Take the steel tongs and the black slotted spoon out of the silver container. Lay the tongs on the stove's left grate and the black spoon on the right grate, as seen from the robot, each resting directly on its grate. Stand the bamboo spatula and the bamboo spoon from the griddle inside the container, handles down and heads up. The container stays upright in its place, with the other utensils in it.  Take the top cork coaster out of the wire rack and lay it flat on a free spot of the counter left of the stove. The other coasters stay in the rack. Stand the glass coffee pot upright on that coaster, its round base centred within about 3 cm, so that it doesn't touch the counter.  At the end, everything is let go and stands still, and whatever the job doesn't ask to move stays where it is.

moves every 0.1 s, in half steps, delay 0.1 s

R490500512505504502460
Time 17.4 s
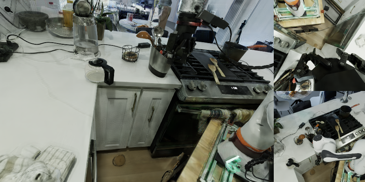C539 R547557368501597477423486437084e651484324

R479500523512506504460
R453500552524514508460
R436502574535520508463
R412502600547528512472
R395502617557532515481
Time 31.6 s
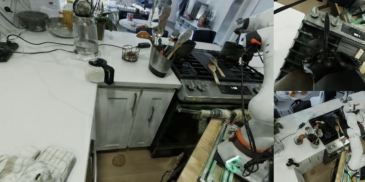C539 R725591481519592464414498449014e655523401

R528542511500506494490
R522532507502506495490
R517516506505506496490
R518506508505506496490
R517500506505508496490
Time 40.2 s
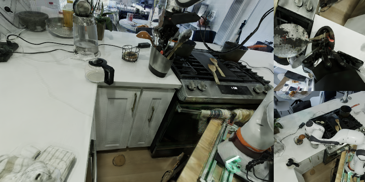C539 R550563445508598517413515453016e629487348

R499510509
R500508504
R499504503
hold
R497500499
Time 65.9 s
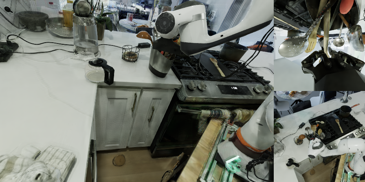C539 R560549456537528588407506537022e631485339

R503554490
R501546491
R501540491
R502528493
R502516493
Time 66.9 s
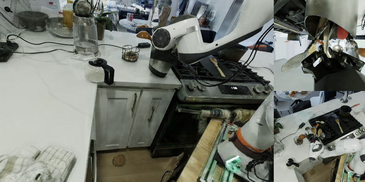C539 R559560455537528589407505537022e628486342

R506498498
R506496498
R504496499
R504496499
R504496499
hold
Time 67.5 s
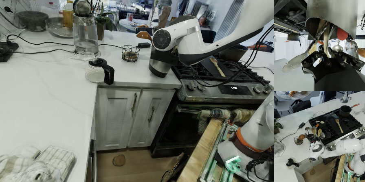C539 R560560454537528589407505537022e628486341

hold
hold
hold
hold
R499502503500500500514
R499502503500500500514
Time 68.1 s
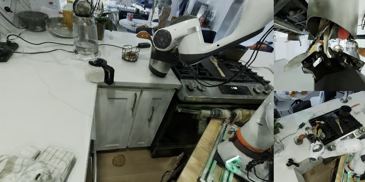C539 R560560454537528589407505537022e629486341

R498502501500500500514
R498502501500500500508
hold
hold
hold
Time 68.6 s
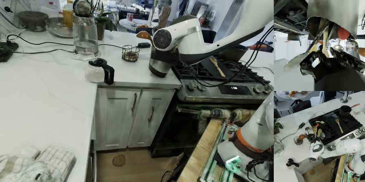C539 R560560454537528589407505537036e629486341

hold
hold
hold
hold
hold
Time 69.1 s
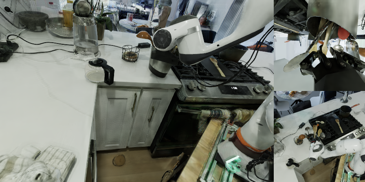C539 R560560454537528589407505537036e629486341

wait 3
R491494482
R483488461
R470474428
R464460400
R480434420483502506506
R499412453468500510506
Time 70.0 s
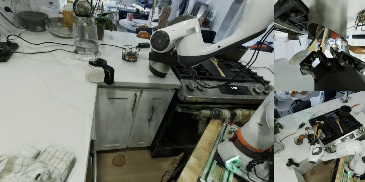C539 R555558446535527590407504535036e629485339

R534384521447498514505
R554368574432494519500
R571364608423492523500
R576368621421488523500
R592404617421486523500
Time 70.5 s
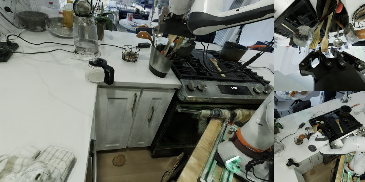C539 R563538453531560574406507534042e640484334

R602438611421484523500
R617484599429486523500
R630514588436486518500
R635542573444488515500
R636556560449488513500
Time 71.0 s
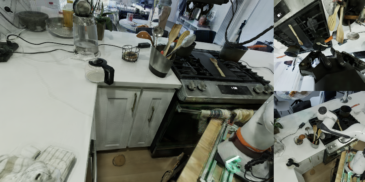C539 R591529472516590541404506526042e642484342

R638566548456490513500
R638572542459490511500
R640576537462490512500
R639580533464490513500
R639582533466490513500
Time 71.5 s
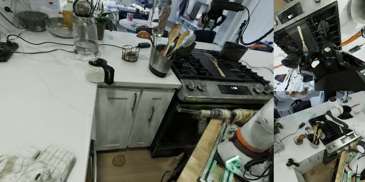C539 R623544481509598516403506522042e641486353

R639582535468490512500
R640582537468490512500
R639582539470490511500
R640584543470492511500
R639584546470492511500
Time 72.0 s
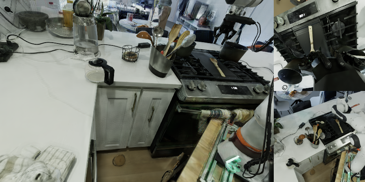C539 R656561485503600497402503519042e641492368

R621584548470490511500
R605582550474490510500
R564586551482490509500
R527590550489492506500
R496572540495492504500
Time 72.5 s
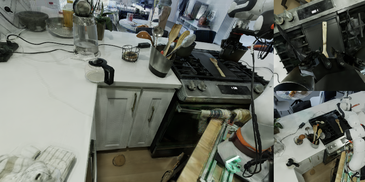C539 R682580490498598480402502518042e646507389

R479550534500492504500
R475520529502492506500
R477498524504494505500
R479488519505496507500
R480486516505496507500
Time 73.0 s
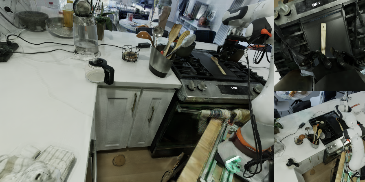C539 R682590493499597477401503516042e647513395

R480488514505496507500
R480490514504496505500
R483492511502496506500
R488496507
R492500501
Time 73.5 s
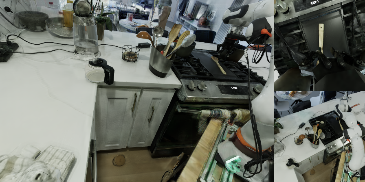C539 R680588495497598480401500515042e647513395

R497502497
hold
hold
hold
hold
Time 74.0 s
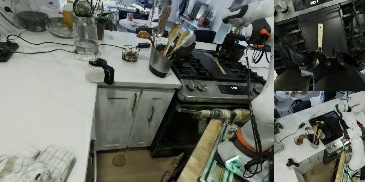C539 R680589495496598479401499514042e647514396

hold
R512504515504500499500
R522510530
R538524554507500497500
R549536571512500498500
R538550556507500497500
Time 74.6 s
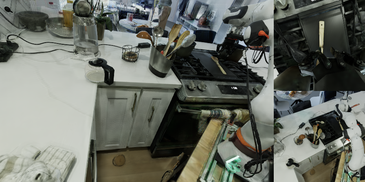C539 R683589498497598481401499515042e648517398

R524558536506500498500
R510556522
R501550515
R498540511
R498536507
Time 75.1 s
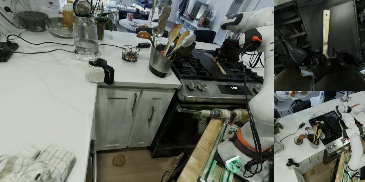C539 R687599503497598482401500515042e651524402

R499524503
R498514501
R498508501
R496504501
R496504501
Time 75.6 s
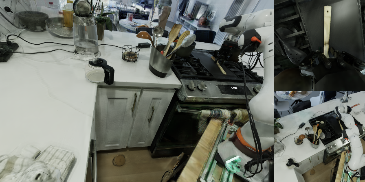C539 R687603504497598482401500515042e651525403

R496502500
R494498496
R494498496
R494498496500500500460
R497498497500500500460
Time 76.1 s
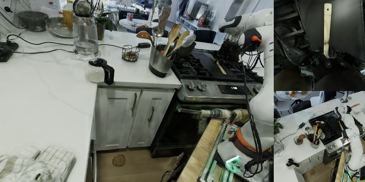C539 R687603504497599484401500515041e651524402

R501498497500500500460
R504500499500500500469
R504502499499500498478
R504502500499500498479
R504502500499500498479
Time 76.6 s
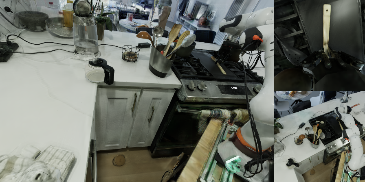C539 R686603504497599484401499515021e650523402

R504502500499500498479
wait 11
R502480499
R500460496
R494418489
R484378485
R449350479504502500490
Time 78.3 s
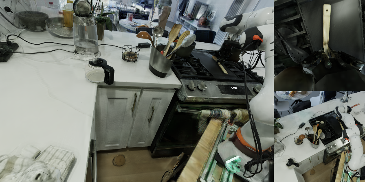C539 R687599503499599484401501514021e650521401

R420336475510504498490
R386340470514508497490
R364350462514510497490
R353360455514510497490
R354368453516510496490
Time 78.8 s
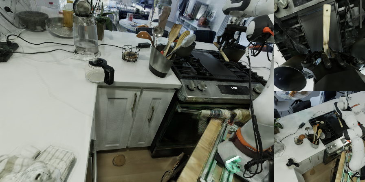C539 R673572503503600492401504516021e644510392

R356372454516510496490
R361376456518512495490
R364376457518512497490
R365378459518512497490
R364380457520510497490
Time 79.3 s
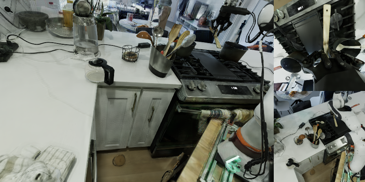C539 R646548499508600503403507521021e636498378

R363382454519510495490
R357386445519512495490
R356388441519512495490
R361396433522514491490
R366404429526516490490
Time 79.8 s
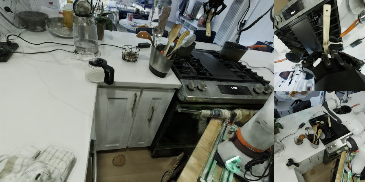C539 R619527493514597518404509527021e631493367

R372418422533518485490
R376430416539520485490
R377448408547522482490
R379458401553522482490
R380476387561524479490
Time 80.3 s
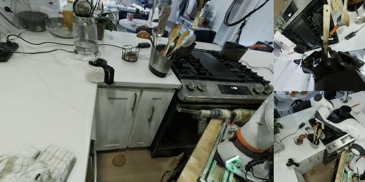C539 R593512481531587539410514541021e629488355

R381486378564524478490
R385500371567524474490
R393508365567526474490
R404512370567528474490
R411510378565528475490
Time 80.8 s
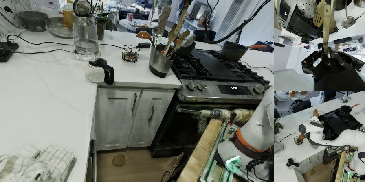C539 R567510459552557564419508558021e627486344

R424514407560528477490
R433520431554526479490
R454540475536520487490
R471554507519514495490
R490544523509510501490
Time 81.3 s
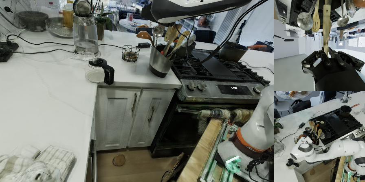C539 R551517443565525571426498568021e615490344

R501528525505510502490
R505506518503508503490
R504496511501506504490
R502490506
R501488504
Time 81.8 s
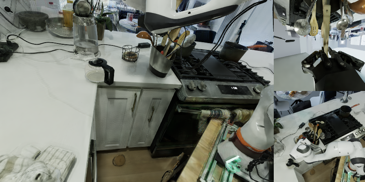C539 R550524446568522570429498570021e610493346

R501488504
R503490503
R503492501
R504496500
R503500497
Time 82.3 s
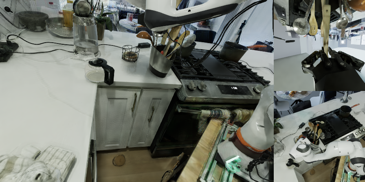C539 R550522447568522570429496570021e610493346

R502502495
R500504496
R500504496
R500502496
R500502496
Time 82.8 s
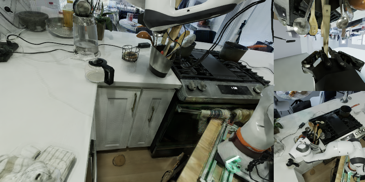C539 R550522447569522569430496571021e609493347

R500502496
hold
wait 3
R499520498
R497540497
R495570498
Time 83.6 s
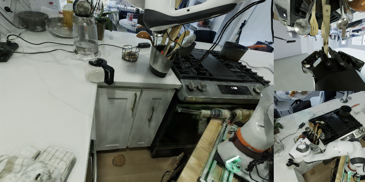C539 R550523447569523569430496571021e609493347

R493592498
R492606501
R490612502
R491602504
R493592503
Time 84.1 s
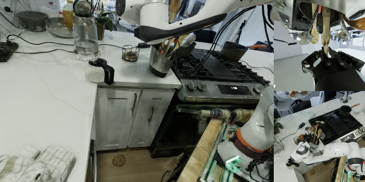C539 R549539445570523568431498572021e605496348

R495576504
R497566503
R497556503501494502490
R497550503501494502490
R499536503
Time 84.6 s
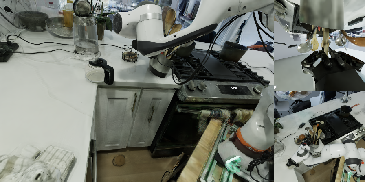C539 R548552445570522568431498572021e602498349

R499524503
R500514504
R500510504
R501510504
R501508504
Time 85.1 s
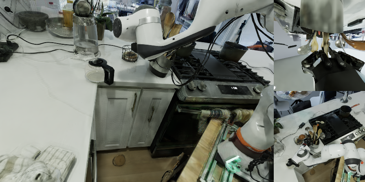C539 R547555445570522568430498572021e601499350

R503508503
R503504501
R504498500
R504494499
R504494499
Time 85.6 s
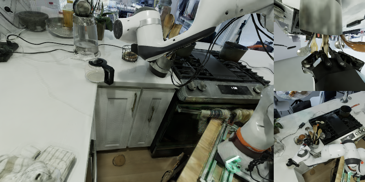C539 R547556446569523569430497571021e601499350

R502496499
hold
hold
hold
hold
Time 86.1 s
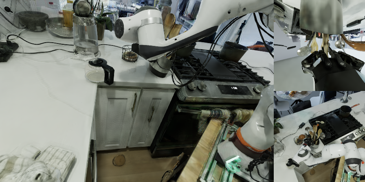C539 R548556445568523569429497571021e602498349

R499498503500500500515
R497498503500500500515
R499498503500500500515
R499498503500500500509
hold
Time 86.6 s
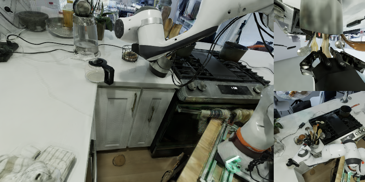C539 R548556445568523569429497571035e602498349

hold
hold
hold
hold
hold
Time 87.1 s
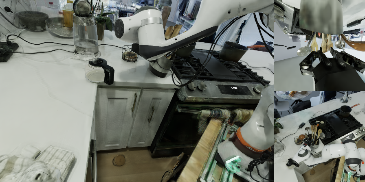C539 R548556446568523569429497571036e602498349

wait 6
R484496487
R470492471
R446494452501502502506
R428500433501504502506
R433520436504514522505
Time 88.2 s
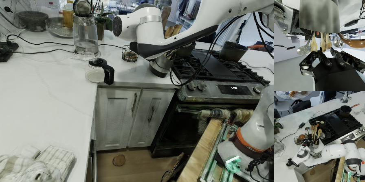C539 R544554443566524571428495569039e601498349

R443538447507524540500
R457554467509532558500
R465562481513536568500
R460568491512538572500
R457572499514536576500
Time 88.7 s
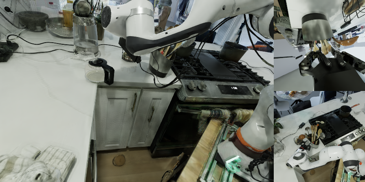C539 R534560436565539565441471576042e597502349

R458562503511532564500
R463552503509528552500
R468544499505522541500
R468540499505520535500
R470536499503518531500
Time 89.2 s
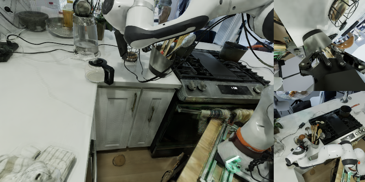C539 R527567438556557560468448579042e596503351

R470536499502518529500
R468534501502516527500e473516474
R465530503503516525500
R461524500505514524500
R457522499504514522500
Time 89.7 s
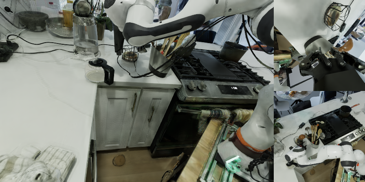C539 R523571441550565557483443580042e594504349

R455522500506514521500
R456522504506514521500
R455522506506514521500
R453520505506512521500
R441520514508514527500
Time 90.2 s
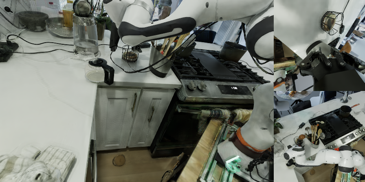C539 R517574444544571556496440580042e588508343

R429522521508518533500
R419522529510520537500
R412522533512520538500
R412530540512520538500
R415538545512520538500
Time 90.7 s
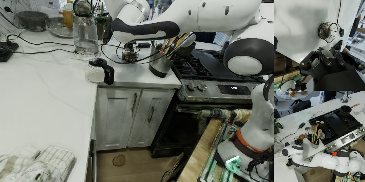C539 R506577450532578554518439577042e580517340

R437556549506514528500
R462568553500508517500
R480566542495504508500e468572527
R491554533491502505500e474560523
R489532517495500504500
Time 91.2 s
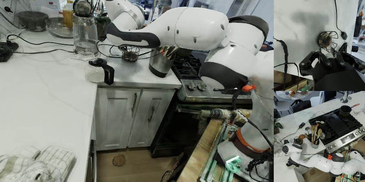C539 R500586460524582552533442575042e573529343

R483520500
R481514488
R482510486
R484510485
R486510486
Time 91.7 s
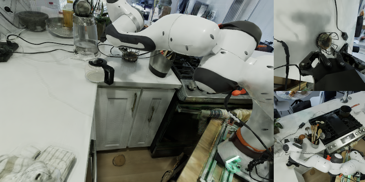C539 R500588463523582552534443575042e571533344

R489510487
R495508491
R500506494
R502502495
R503498497
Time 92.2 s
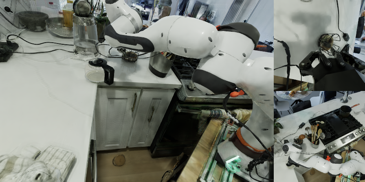C539 R498589461522583552533444576042e570534344

R504498499
hold
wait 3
R504514509
R507526519
R510544532
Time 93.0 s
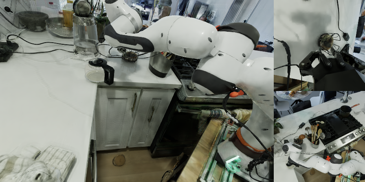C539 R498589461523583551534444576042e570535344

R513560544500502500500e488546524
R508564544e486550520
R504558544
R500542539506498500500
R498528535504496500500
